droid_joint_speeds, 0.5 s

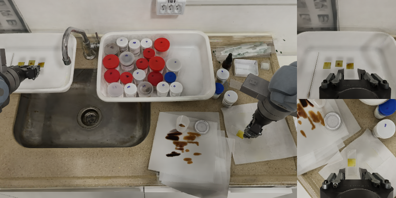R joints -96 -69 27 112 101 -21 -24, 385 -302 45, 0 0 -100, 82 -57 0, 33. L joints 111 37 -47 -97 -128 4 -16, 622 391 53, 68 0 -73, 0 -100 0, 34. Camera 121 6 836, 43 -1 -90, -1 -100 0

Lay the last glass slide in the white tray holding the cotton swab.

[0.00, 0.00, 0.00, 0.00, 0.00, 0.00, 0.00, 0.67, -0.01, -0.02, -0.01, -0.01, 0.01, 0.01, 0.00, 0.67]
